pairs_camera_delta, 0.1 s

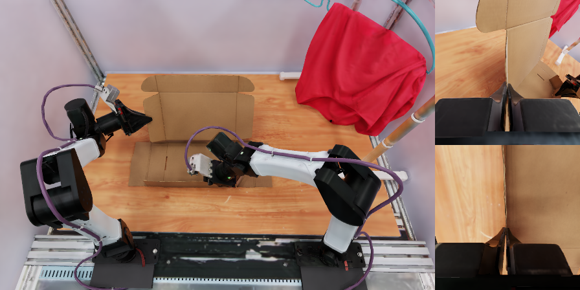R 6 130 870, -48 41 78, 2 -88 48, 2. L -228 -89 848, 81 -45 37, 57 45 -69, 2. Camera 855, -2 -51 -86

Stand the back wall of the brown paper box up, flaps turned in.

R: position x=+1 y=+3 z=+0 rotation rx=-0.6 ry=+0.3 rz=-0.5 grip=-2 | L: position x=+0 y=-8 z=+5 rotation rx=-0.2 ry=-0.3 rz=-0.5 grip=-2
